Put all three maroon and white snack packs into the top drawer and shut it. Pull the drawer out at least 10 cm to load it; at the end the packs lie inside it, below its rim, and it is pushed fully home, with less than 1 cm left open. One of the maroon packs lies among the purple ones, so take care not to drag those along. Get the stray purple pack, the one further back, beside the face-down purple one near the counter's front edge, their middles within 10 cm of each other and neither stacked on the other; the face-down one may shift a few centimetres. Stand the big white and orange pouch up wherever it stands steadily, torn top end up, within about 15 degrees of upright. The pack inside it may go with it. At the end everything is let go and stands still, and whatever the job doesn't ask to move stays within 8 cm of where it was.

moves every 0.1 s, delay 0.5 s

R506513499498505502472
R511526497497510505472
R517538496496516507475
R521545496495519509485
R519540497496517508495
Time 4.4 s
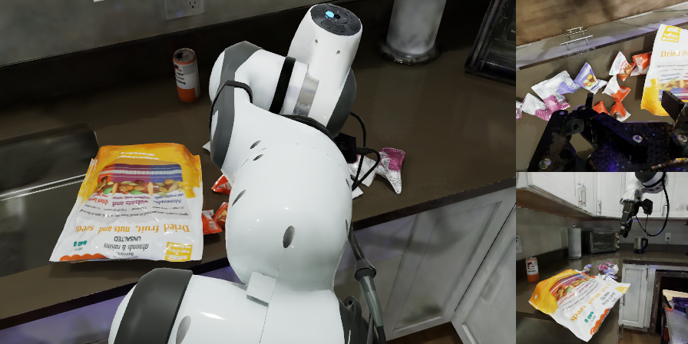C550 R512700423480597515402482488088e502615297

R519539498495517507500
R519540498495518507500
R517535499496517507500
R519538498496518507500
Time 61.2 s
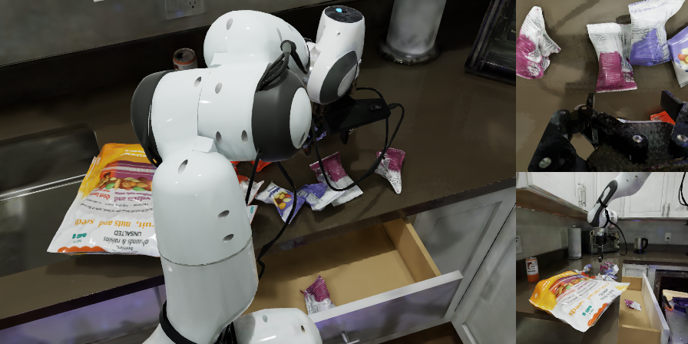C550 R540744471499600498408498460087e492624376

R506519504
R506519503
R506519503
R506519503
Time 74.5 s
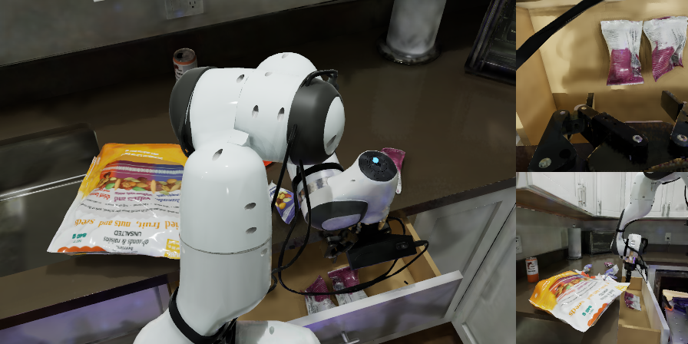C550 R555781428500600509403502474087e503627378

R507435519498519503500
R518454531497518501500
R526472539496516499500
R531488542494514498500
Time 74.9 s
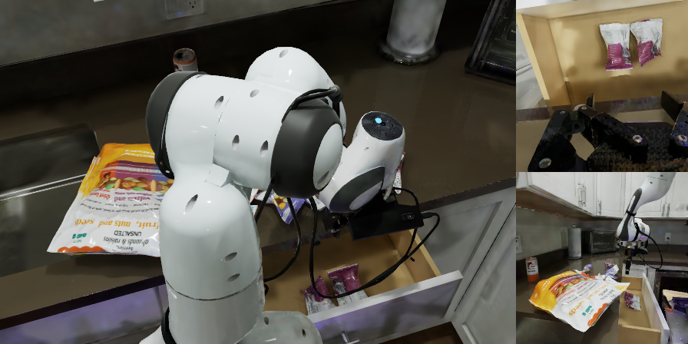C550 R555758427501600507402502480087e500614358

R533500545493513497500
R536507548492512497500
R536509550492511497500
R536510551492510497500
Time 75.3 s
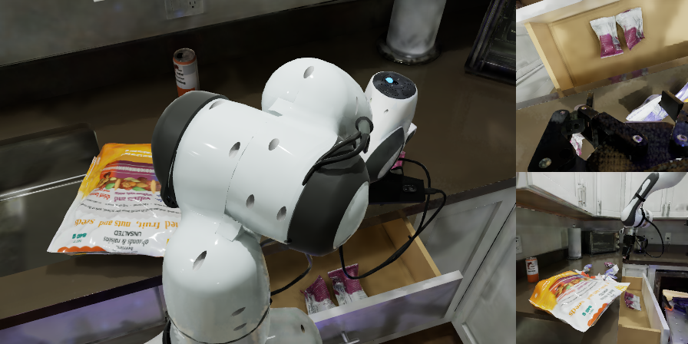C550 R555740432497600509400497495087e504610343

R537511550492510497500
R535510547493510497500
R529510537493508498500
R525509533494508499500
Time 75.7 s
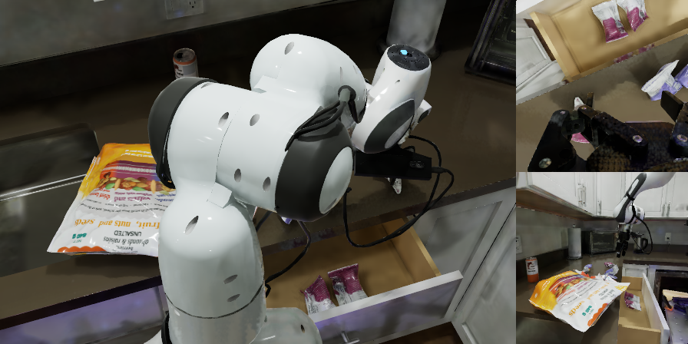C550 R561737444497600508400496507087e501613354

R522508529495507499500
R520507527496507499500
R518507524496506499500
R515507521496506500500
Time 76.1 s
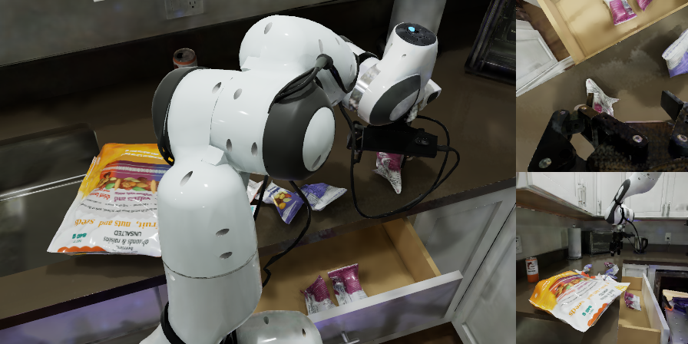C550 R568738456499600505401498514087e499620369

R513507519496505500500
R512507517496505500500
R511507516496505500500
R511508516497505500500
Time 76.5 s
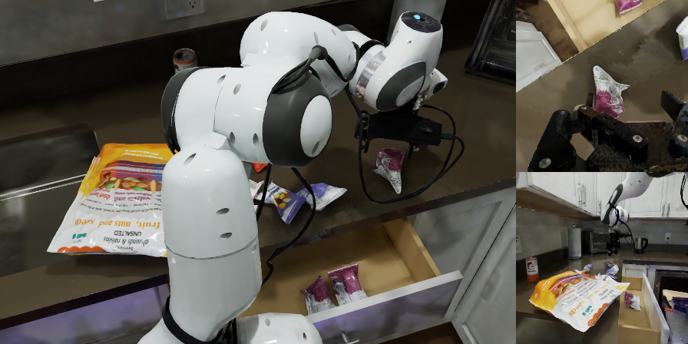C550 R573738463500600503402499519087e500625377

R511508515497505500500
R509508512497504500500
R507507509497503500500
R506507508497503500500
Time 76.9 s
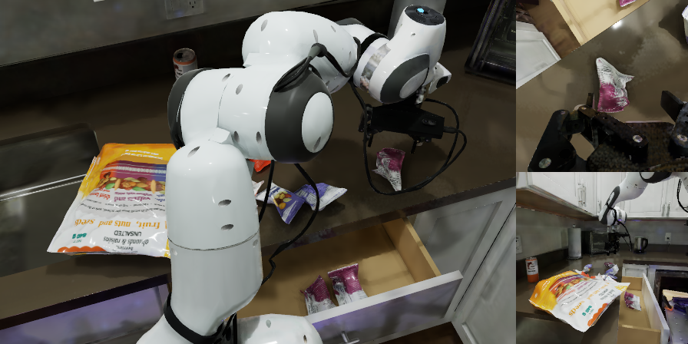C550 R575738466500600502402499521087e501629381

R505507507497503500500
R504507506497503500500
R504507505497503500500
R505506505498502500500
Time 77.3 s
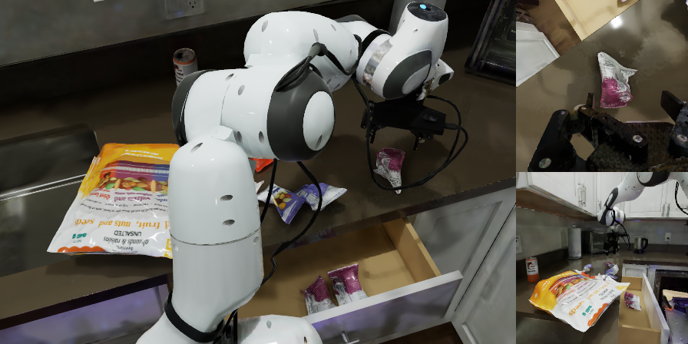C550 R577739469500600502403500523087e501631383

R504504504
R503501503
R501499502
R499498501
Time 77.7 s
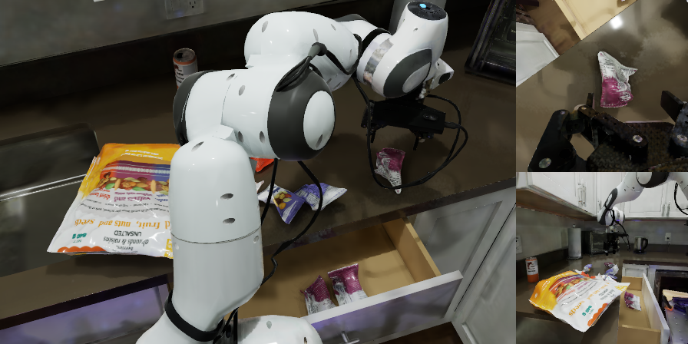C550 R577739469500600501403500524087e502631384

R499498500
R499498499
R499499498
R499499498
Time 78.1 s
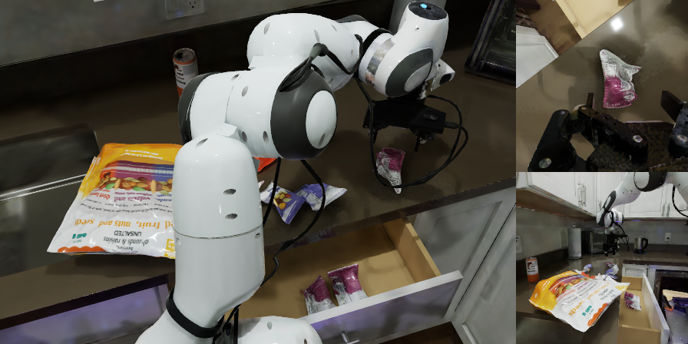C550 R578741470500600499403500525087e503634386

R498499498
R498499498
R498499498
R498499498
R498514498
R498528498
R498529498
R502535500
R504535502
R505533503
R506526502
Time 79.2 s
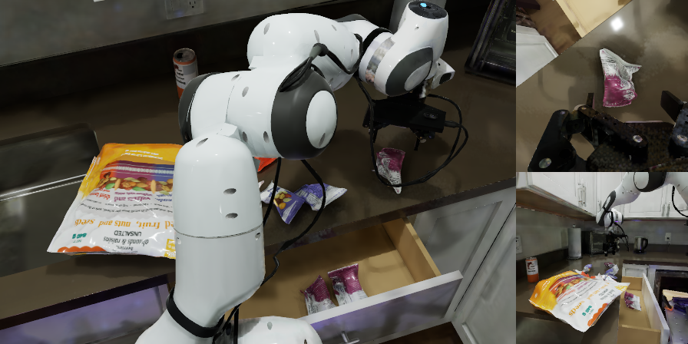C550 R578742470499600499403500526087e503634387

R506522502
R506519502501498498500
R506518502501498498500
R506517503502498498500
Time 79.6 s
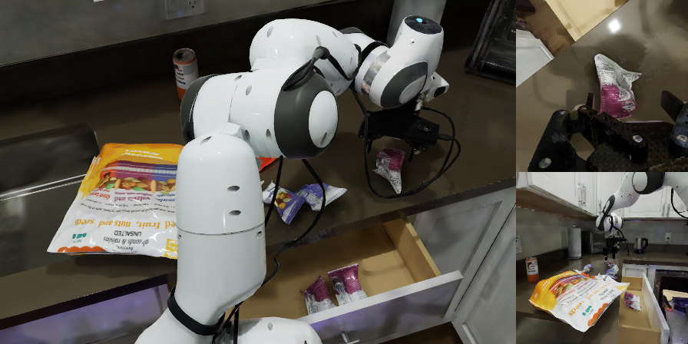C550 R576750470498600498404499527087e503636388

R507517503502498498500
R507517502502498498500
R506517502501498498500
R506515502501498498500
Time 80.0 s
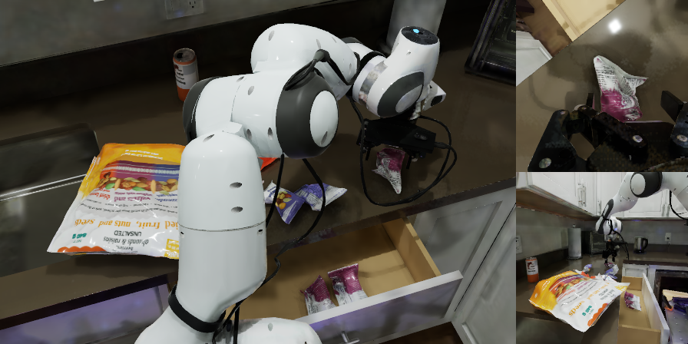C550 R576755470498600498404499527087e504639390

R506512502502497498500
R506509503502497498500
R506507502502497498500
R506506502502498499500
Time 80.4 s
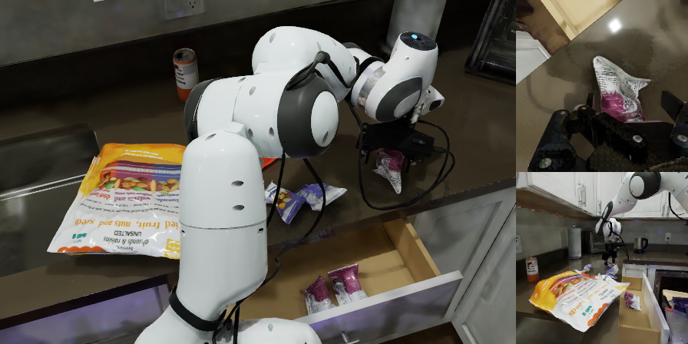C550 R576758470498600498404499528087e504640391

R506506502
R505506501
R504505500
R501503500
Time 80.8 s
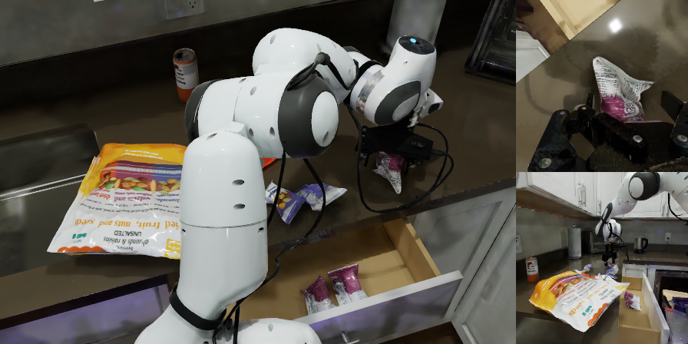C550 R576760470499600498404499527087e504641392

hold
hold
hold
hold
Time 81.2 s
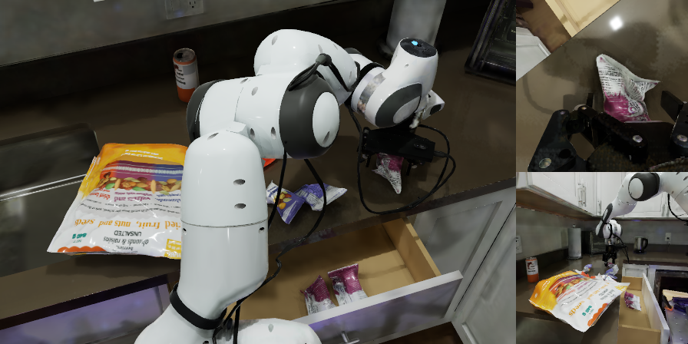C550 R577761470499600499403499526087e505641392

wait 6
R500498500500500500460
R500498500500500500460
R500498500500500500460
R500498500500500500460
R500498500500500500460
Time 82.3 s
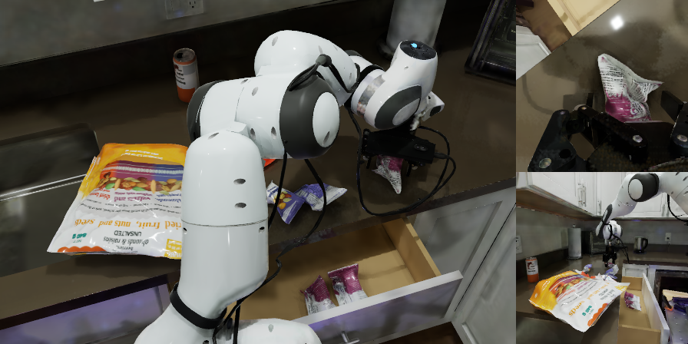C550 R578762470500600499403500526087e505642393

R500498500499500500460
R500500499499500500460
R500500499499500500460
R500490499499500500460
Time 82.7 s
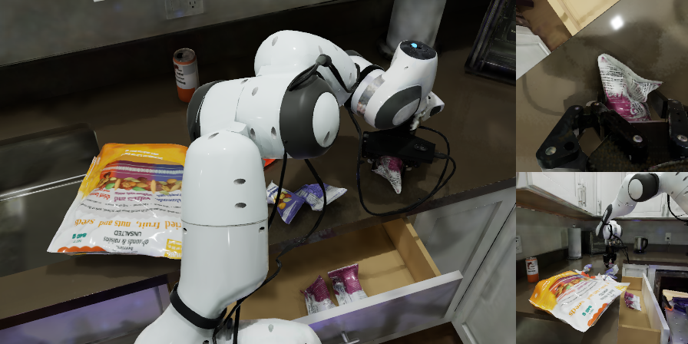C550 R578762470500600499403500526060e505642393

R500479499
R500466499
R499455498
R499446497
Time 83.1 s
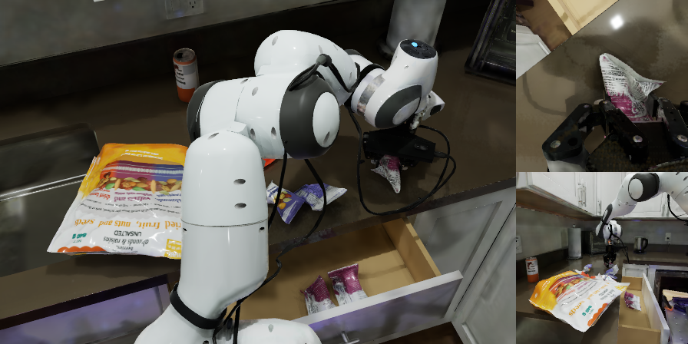C550 R578762470500600500403500526048e505642392

R499441497
R499456497
R499474497
R499490497497502499490
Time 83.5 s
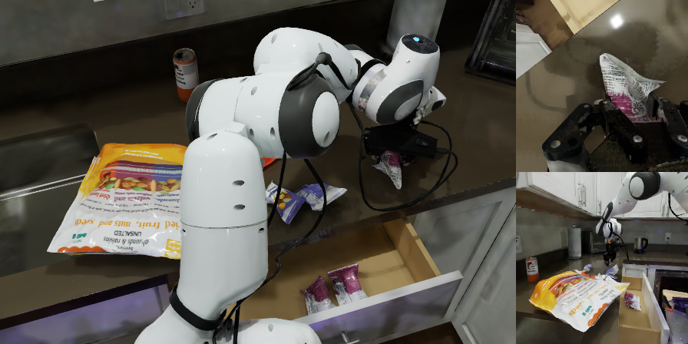C550 R578757471499600500403499525048e504640391

R500500496497502498490
R500502497497502498490
R501502497497502498490
R501502497497502499490
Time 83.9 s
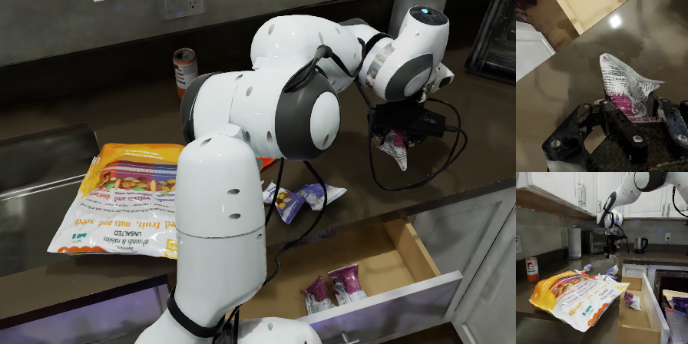C550 R578742471499600502403498524048e504634386

R502502498
R503501499
R503501501
R502500502
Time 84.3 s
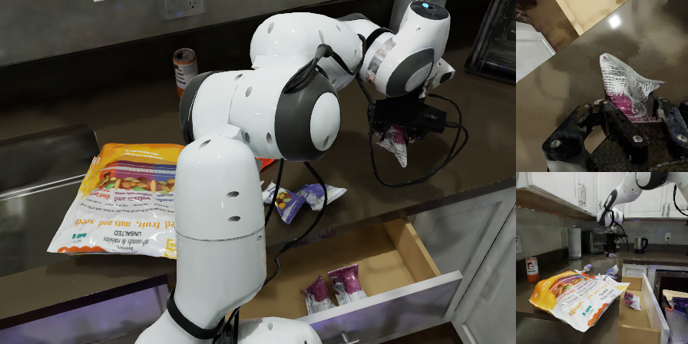C550 R577740471499600501403499524048e503633385

R501500502
R501499503
R501499503
R501499502
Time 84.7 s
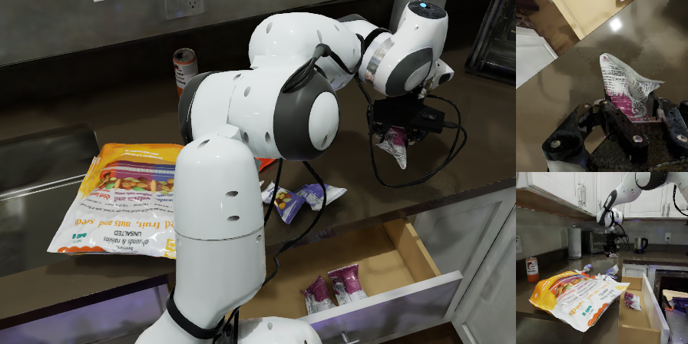C550 R577740470499600499403500526048e503633385

hold
hold
hold
hold
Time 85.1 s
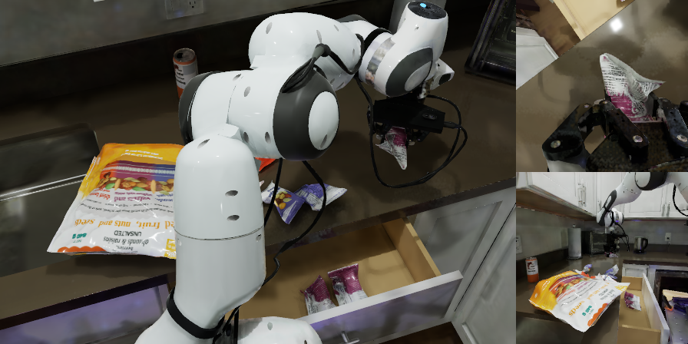C550 R577741470500600499403500526048e503633385

R499503485501496500490
R498506471501493500490
R497507468501492500490
R493507459502490500490
R490505454503488501490
R487505449503486501490
R486502458503488501490
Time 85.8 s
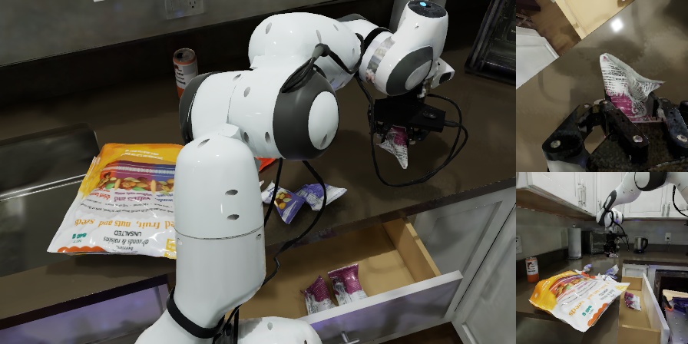C550 R578741469500600498403500525048e503633385

R484502457504488501490
R484503455504487501490
R484505450504486501490
R484504459504488502490
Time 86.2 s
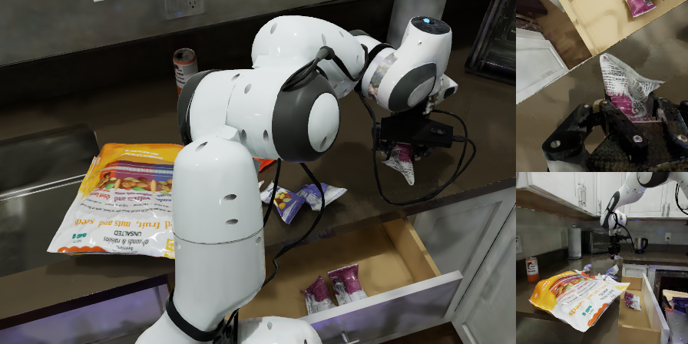C550 R580744459501600496402502518048e503630382

R484504458504488502490
R484504457505487501490
R484505452505486501490
R484503461505488501490
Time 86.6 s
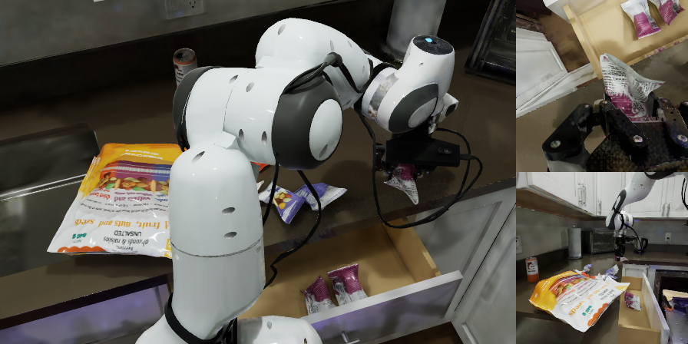C550 R579746448501600495400502509048e503625376

R483511464505487502490
R483519467505485502490
R485527466504483501490
R487536476504483501490
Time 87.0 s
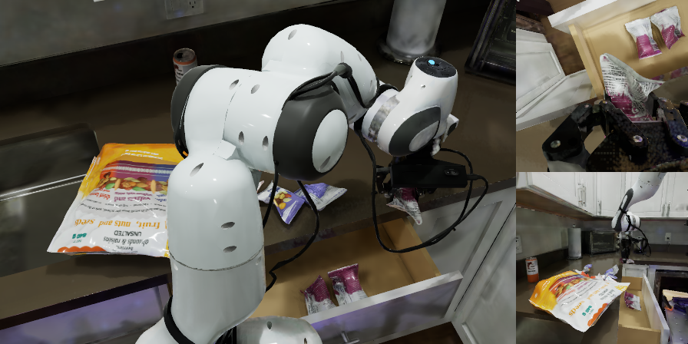C550 R579749436501600495400501500048e503621370

R487542488505484501490
R490547497504485501490
R494538499503489500490
R497541499502492499490
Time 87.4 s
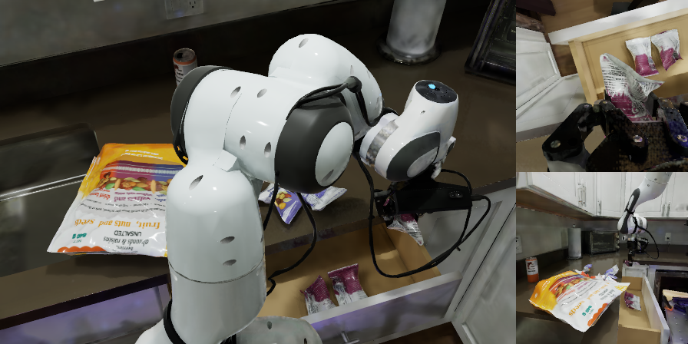C550 R577753426501600495401500489048e504618365

R499543501503494499490
R500547503503495499490
R502537502503496499490
R504539502502497499490
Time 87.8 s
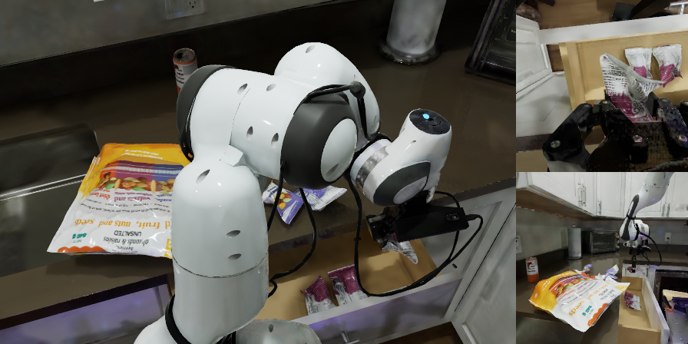C550 R574764422499600497403498476048e506620368

R504541504502498499490
R503543504503498499490
R504536504503498498490
R504533502502498498490
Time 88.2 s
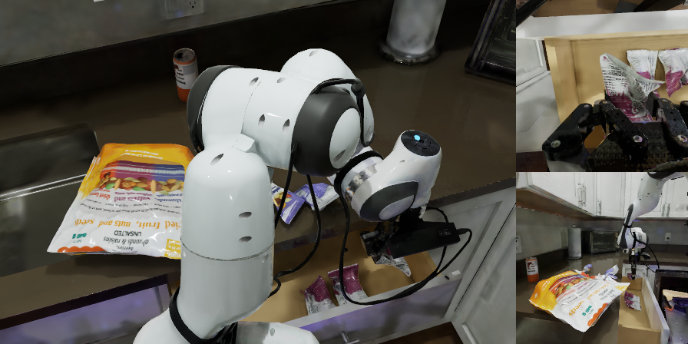C550 R572776421499600497404498472048e508626376

R504528503502498498490
R503524503503498499490
R503521503503498499490
R503517502503498499490
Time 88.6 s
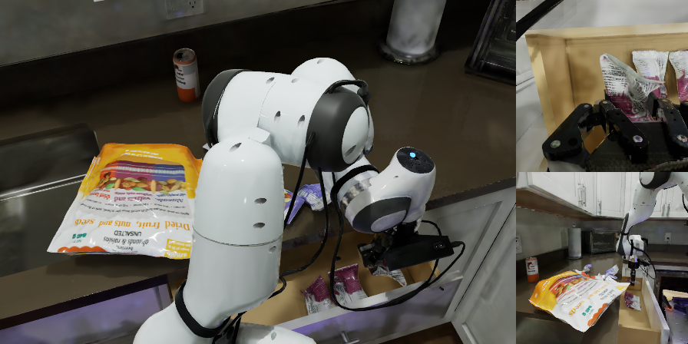C550 R572788422499600497404498472048e512633383

R503514502503498498490
R503511502503498498490
R502510502503498498490
R502509501503498498490
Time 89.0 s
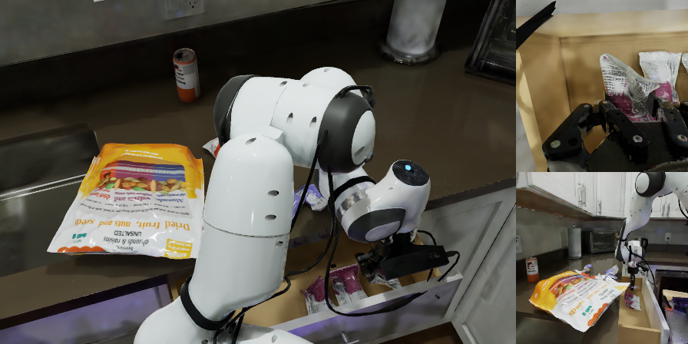C550 R572797422499600496404498472048e515639388

R502509501503498499490
R502507500503498499490
R503504500503498499490
R503501500503498498490
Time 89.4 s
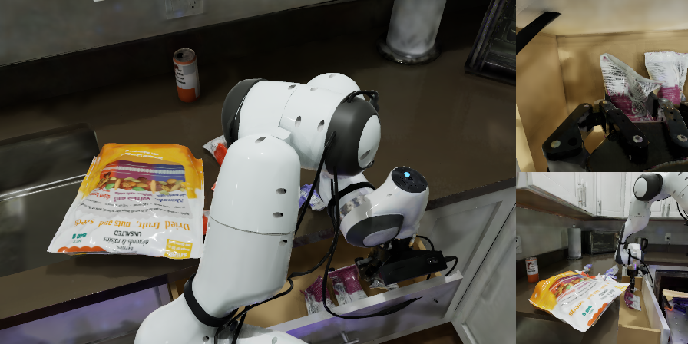C550 R573801422499600497404498471048e518643390

R502499500502498498490
R501499501502499498490
R501499500502499498490
hold
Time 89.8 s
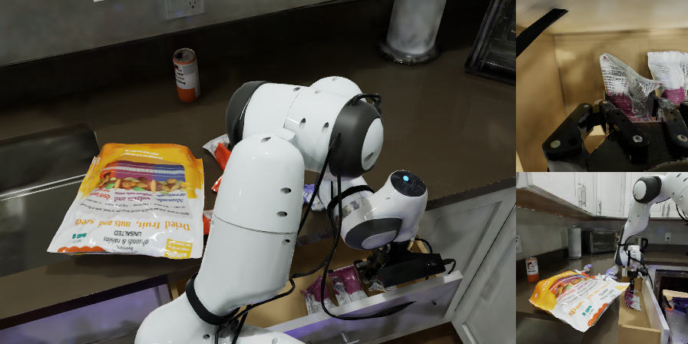C550 R572804422498600497404498471048e519644391

R500499498
R499499496
R499499496
R498499497
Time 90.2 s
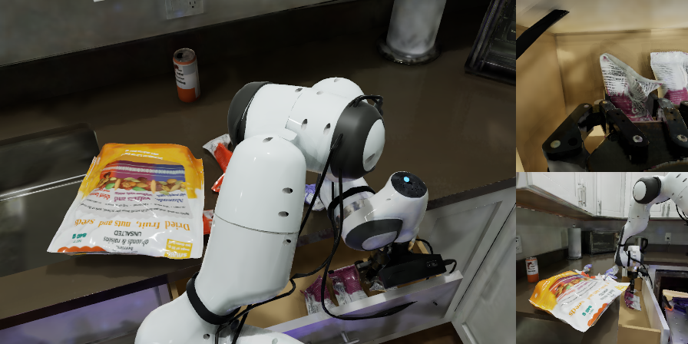C550 R573804423499600498404499471048e519645391

R498498498
R498498500
R499497500
R499497501
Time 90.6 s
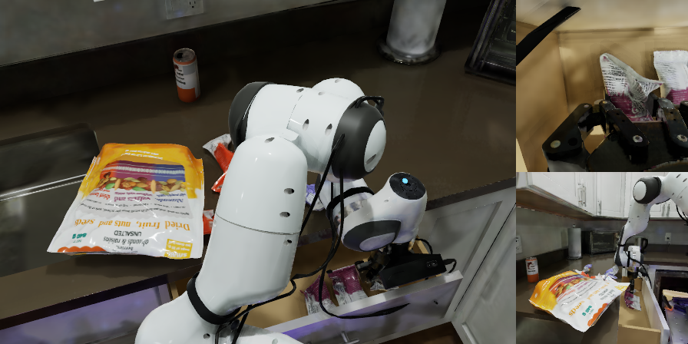C550 R574804423500600499405500470048e520645391

R499497501
R499497501501500500523
R499497500501500500523
R499497500500500500523
R499498499500500501516
R500485498500500501507
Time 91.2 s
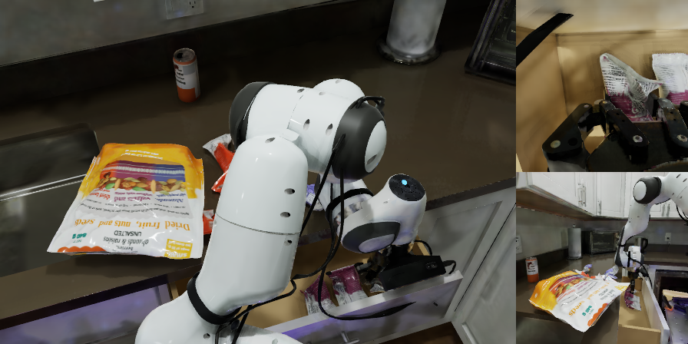C550 R573805422500600499405500470048e520645391

R500471497
R501453495
R500438493
R497429492
